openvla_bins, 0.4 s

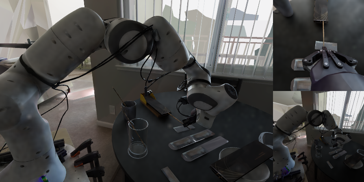R 272 186 875, -27 54 80, 90 -17 41, 5. Camera 562, 1 -92 -39

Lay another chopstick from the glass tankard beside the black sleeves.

125 125 134 128 128 128 0
